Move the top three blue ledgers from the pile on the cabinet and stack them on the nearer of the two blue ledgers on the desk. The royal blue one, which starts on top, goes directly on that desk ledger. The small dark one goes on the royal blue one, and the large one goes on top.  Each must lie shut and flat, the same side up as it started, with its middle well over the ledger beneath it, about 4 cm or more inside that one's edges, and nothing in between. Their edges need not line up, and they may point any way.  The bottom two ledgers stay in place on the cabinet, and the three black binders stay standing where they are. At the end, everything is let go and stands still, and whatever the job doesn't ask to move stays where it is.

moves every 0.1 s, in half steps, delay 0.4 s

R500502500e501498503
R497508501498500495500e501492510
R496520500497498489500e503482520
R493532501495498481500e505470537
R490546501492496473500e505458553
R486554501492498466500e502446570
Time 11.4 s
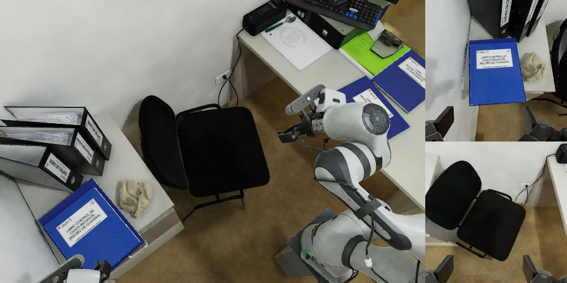C567 R561742363469588537579502561089e637698233 L416740255471587540579499561089e520698144

R482558504491496458500e496436585
R479560509495496451500e486428600
R476558514498494446500e475424612
R471558518503492442500e461422620
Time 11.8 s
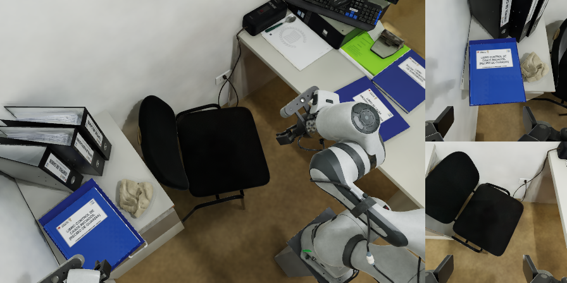C567 R560747363476590535578497563089e638695237 L416740255471587540579499561089e520698144

R466556524509490439500e444422625
R457552529517488436500e428426629
R445548533524484436500e410432629
R428542535533480436500e392438625
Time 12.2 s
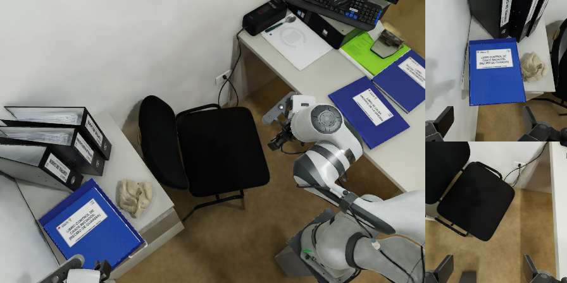C567 R558757364496594533573480566089e638687250 L416740255471587540579499561089e520698144

R409534536543474439500e375448618
R387530535549468445500e358460607
R364526527557462451500e344472592
R340524516562456459500e333486574
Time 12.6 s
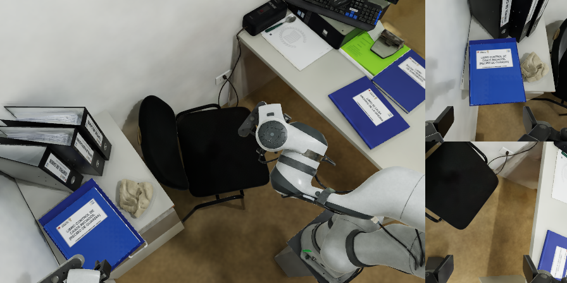C567 R553766367521588542557454568089e630677267 L416740255471587540579499561089e520698144

R317524499564448467500e325500556
R296526476565442474500e319514537
R280532447564434483500e319526516
R269542417561428493500e323540498
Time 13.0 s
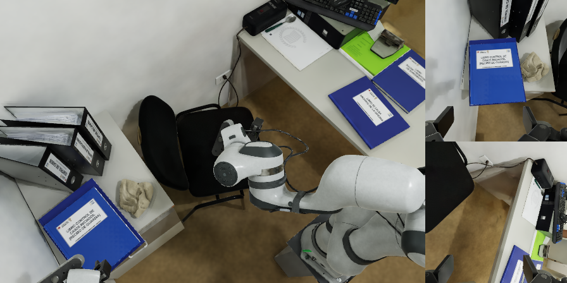C567 R537772370533567567528426561089e612671282 L416740255471587540579499561089e520698144

R267554384555424501500e331550479
R273562356549420507500e341560460
R285568330543418510500e354570442
R303576311536418513500e369576432
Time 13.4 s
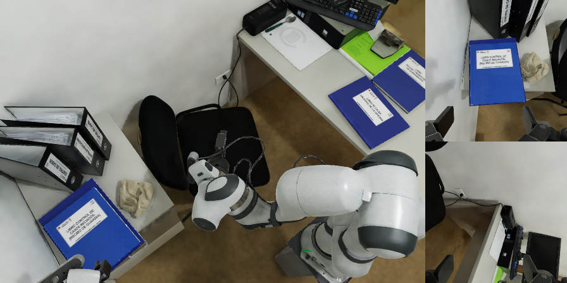C567 R507777366513538592500408538089e588672287 L416740255471587540579499561089e520698144

R328586295528418516500e384580424
R354592286521418516500e401582420
R380596280514422517500e415582418
R408594282508426514500e433580419
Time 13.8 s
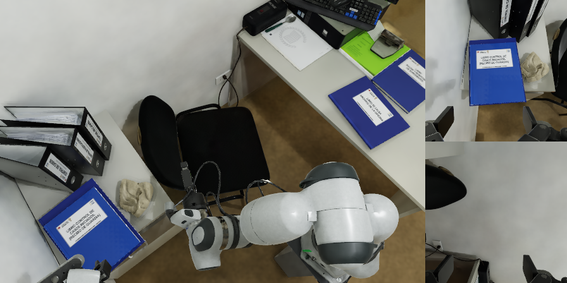C567 R473787342471515594491401513089e565680282 L416740255471587540579499561089e520698144

R432590293504432514500e446576424
R455584310500438512500e458568431
R470574335497448510500e470560440
R484560363496456507500e479548452
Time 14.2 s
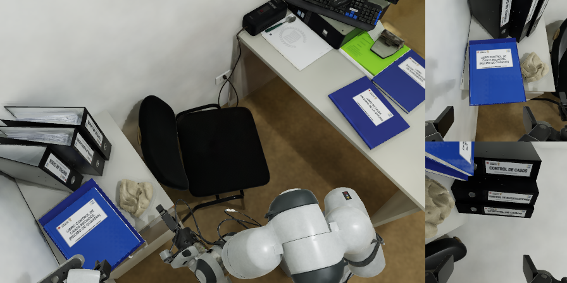C567 R452802309433504574494400500089e551692270 L416740255471587540579499561089e520698144

R490544394496466507500e485536464
R495524431497476505500e492522477
R495508463497486505500e496510491
R496496482497492505500
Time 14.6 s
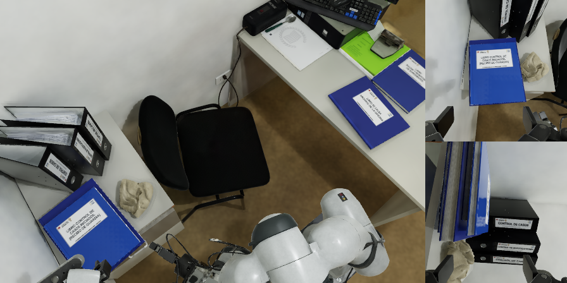C567 R445816280413502550497400499089e544702260 L416740255471587540579499561089e520698144

R498490492497494505500
R498490495497496505500
R500490496498496503500
R500490496498496503500
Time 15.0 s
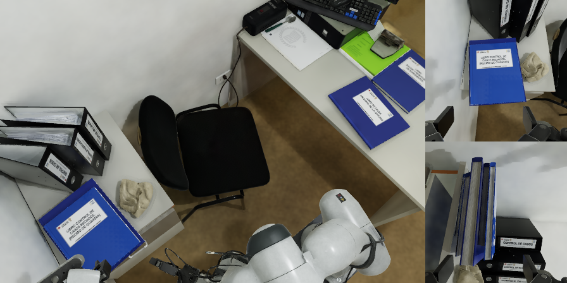C567 R444822269408502540497400499089e542706255 L416740255471587540579499561089e520698144

R500492496
R503494499
R503496502
R505498503
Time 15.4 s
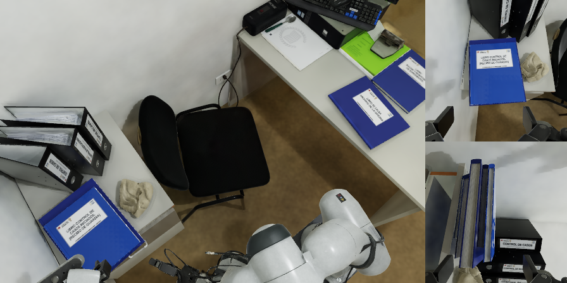C567 R444821269408501539498400500089e542706255 L416740255471587540579499561089e520698144

R505498503
R505498503
R503498502
R502496501
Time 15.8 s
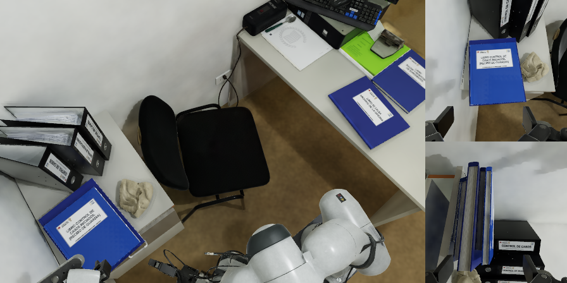C567 R443821268408500538500400500089e542706255 L416740255471587540579499561089e520698144

R502496501
R500496500
R500496500
R500496500
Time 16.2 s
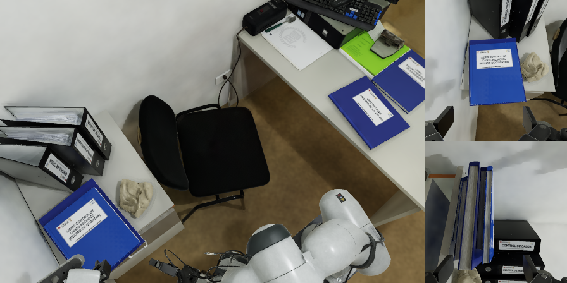C567 R444821268408501538499400500089e542706255 L416740255471587540579499561089e520698144

R500496500
hold
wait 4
R500502500500500500462 L484520516
R500504500500500500462 L468538533
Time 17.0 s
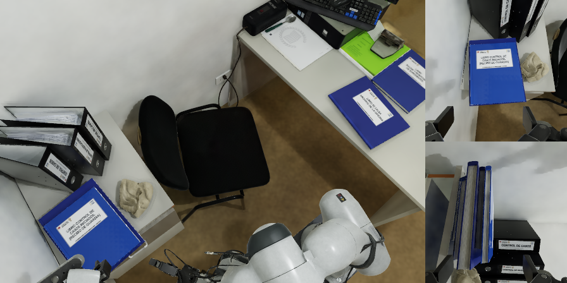C567 R444820268408501538500400500089e542706256 L416740255471587540579499561089e519698144

R499506502500500500463 L452556549500498500500
R497506501500500500477 L459550541
R497506501500500500493 L454554545
R497508501 L452554549500498500500
R497510501 L447556555
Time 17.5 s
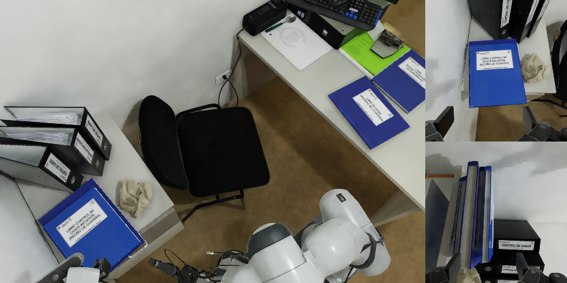C567 R444820268408501538499400500067e542706256 L414742257470586540579499561089e518696145

R497510501 L461544542
R497510501 L460548544503498499500
R497512501 L457548549
R497514501 L450552557
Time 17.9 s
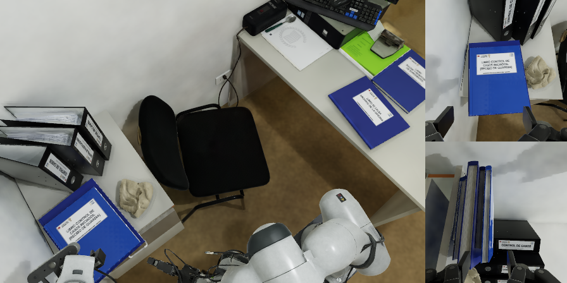C567 R444820269408501538499400500052e542706256 L408750263469587539578500562089e512688152

R497514501 L462542548
R496514500 L459546553501498498500
R496514500 L453546556
R493514501 L446550564
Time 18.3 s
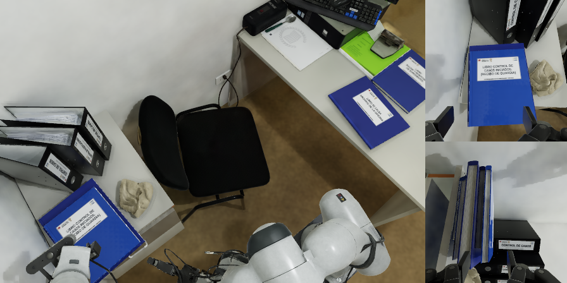C567 R444820269408501538499400500052e542706256 L402758269468586539578500563089e505681160

R493512501 L457540552
R493512501 L456544555504496497500
R493514501 L451546560504496497500
R491514500 L446552564505496498500
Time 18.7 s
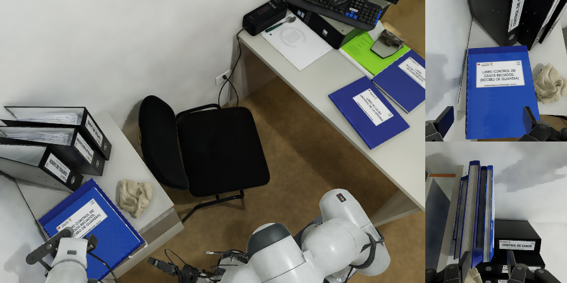C567 R444821269408501538499400500052e542706256 L396766274467586539578501563089e496675169

R491512500 L457540552
R491510500 L454546554
R491508500 L450548557
R492506498 L444552560502500501500
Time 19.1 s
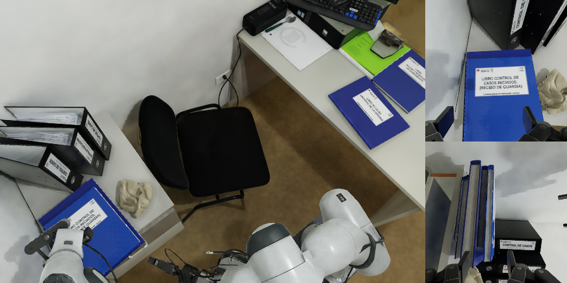C567 R444822269408501538499400500052e542706256 L390773281467586539577501564089e487672180

R492506498 L452542549
R492504498 L449546550
R496504500 L447548555501500503500
L442552559
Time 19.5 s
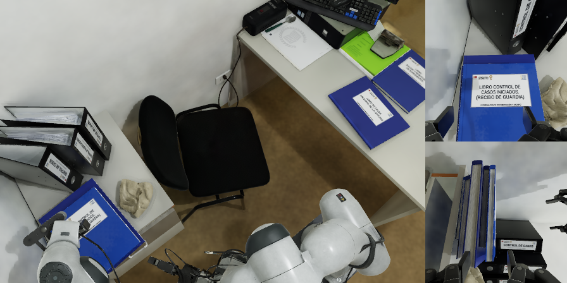C567 R444823269408501538499400500052e541707256 L384781288468586539575499566089e476671192

L453542547
L449546550
R501496503 L446548552499500506500
L440552558
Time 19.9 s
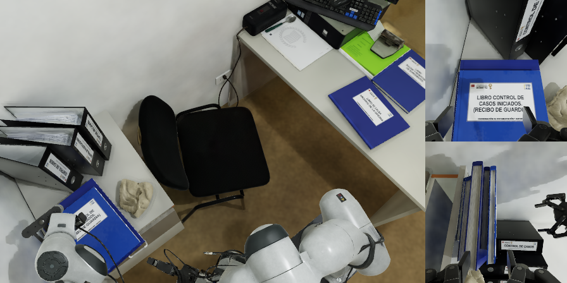C567 R443823269408501538499400501052e541708255 L378788294468586539575498566089e470672202

L452542549
L449546550
L444550551503500504500
L438554555
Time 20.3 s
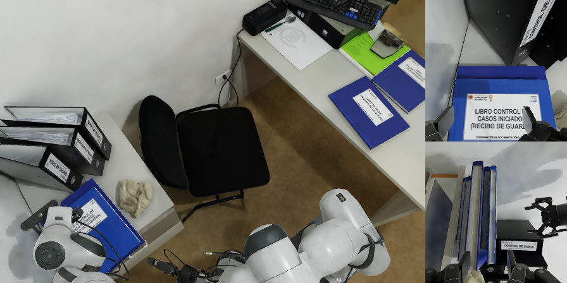C567 R443824269408501538499400500052e541709255 L372795300467586539574498567089e464676214

L449542543
L448548544
L449552547502500505500
L454546545
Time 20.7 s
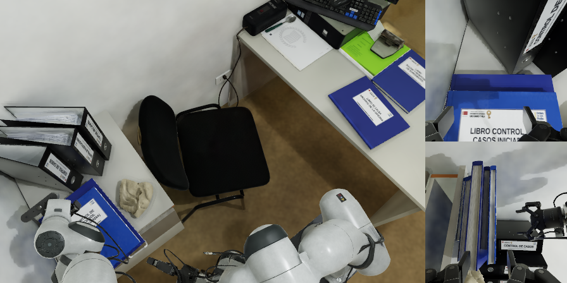C567 R443824269408501538500400500052e541709255 L367803307466586538574499567089e458681224

L460554539
L466558532
L473558524
L476556519
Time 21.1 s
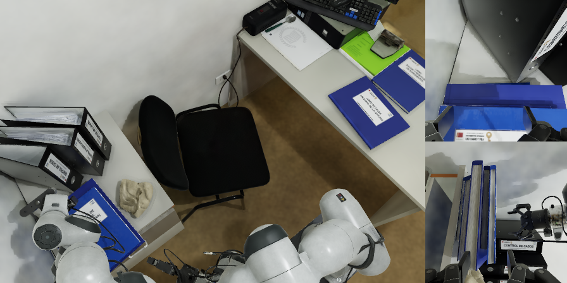C567 R443823269408500538500400500052e541709255 L360811312465586538573499568089e451687231

L481544514
L484532512
L494520503
L503514495
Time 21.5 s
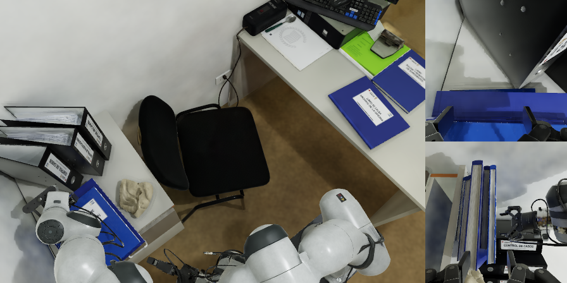C567 R443823269408500538500400500052e541709255 L357820316465585538573500568089e445694236

L510510487
L516512479
L528512465
L541514452
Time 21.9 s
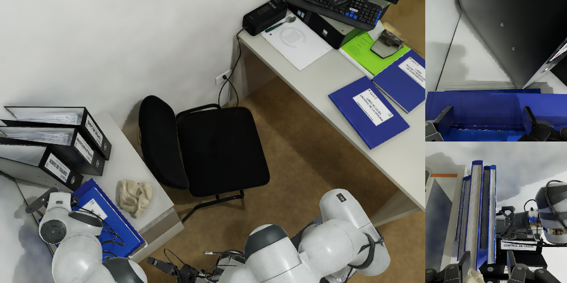C567 R443823269408500538500400500052e541709255 L356826317465585538573500568089e441698238

L556514437
L569514426496500495500
L570514424494502494500
L569512426492504493500
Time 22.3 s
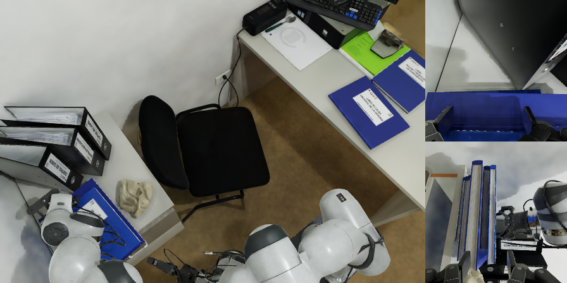C567 R443823269408500538500400500052e541708255 L356826317463584540573500568089e439698236

L560510437493504496500
L551510446493506496500
L532484467492506498500
L513460484492506498500
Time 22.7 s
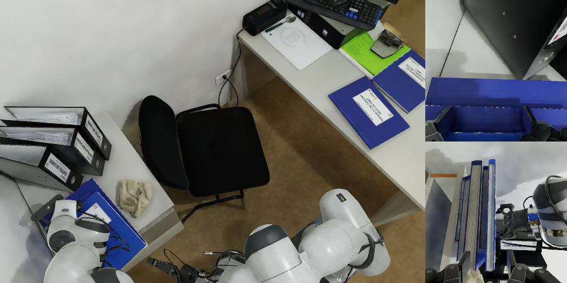C567 R443823269408500538500400500052e541708255 L361827311462583541572499569089e437697232

L494444503492506498500
L481434517496504500500
L476432528
L475446529
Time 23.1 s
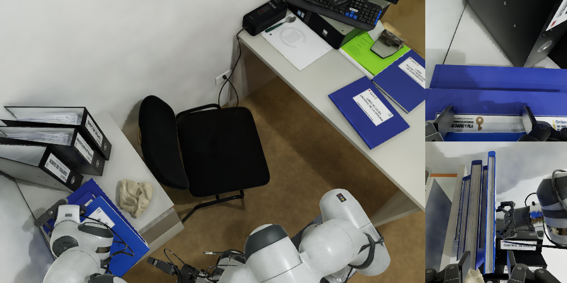C567 R443823269408501538500400500052e541708255 L363826308463584540572499569089e439694230

L476462526
L478474520
L480478519
L484484516
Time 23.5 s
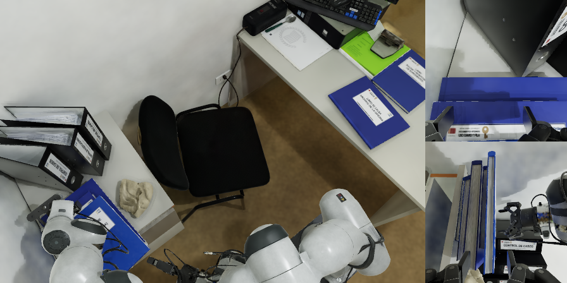C567 R443823269408500538500400500052e541708255 L360819311464585539574501567089e444691232

L485486515
L485490515
L485492515
L484492516
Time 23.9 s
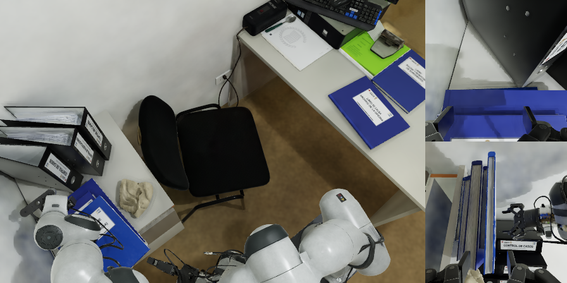C567 R443823269408501538500400500052e541708255 L356815314464584539574500567089e446691233

L488496514
L492498510
L496500507
L498500503
